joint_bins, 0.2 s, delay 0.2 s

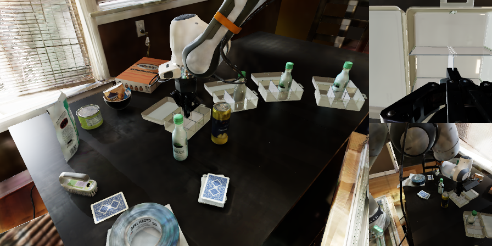R joints -26 45 20 -107 -28 148 -77, 624 -72 51, 2 -2 -100, -100 -1 -2, 1. Camera 195 495 546, 49 -63 -60, -80 -60 -3

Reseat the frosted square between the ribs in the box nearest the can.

128 128 128 128 128 128 128 80
